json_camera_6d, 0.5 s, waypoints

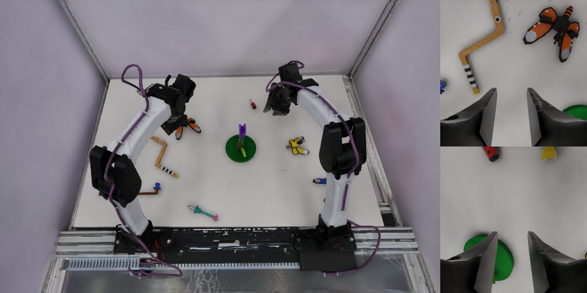R 198 -143 1054, -19 0 98, 94 29 18, 36. L -171 -69 942, -35 9 93, 68 -65 32, 34. Camera 968, -3 -48 -88
{"right": {"position": [0.198, -0.143, 1.054], "rotation": [0.285, -0.957, 0.054, 0.940, 0.290, 0.180], "gripper": 0.036}, "left": {"position": [-0.171, -0.069, 0.942], "rotation": [-0.636, -0.752, -0.172, 0.685, -0.653, 0.322], "gripper": 0.034}}

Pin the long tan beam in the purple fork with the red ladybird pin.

{"right": {"position": [0.160, -0.175, 1.127], "rotation": [-0.233, -0.930, -0.284, 0.948, -0.283, 0.147], "gripper": 0.038}, "left": {"position": [-0.282, -0.066, 1.072], "rotation": [-0.898, -0.431, -0.092, 0.335, -0.803, 0.493], "gripper": 0.033}}
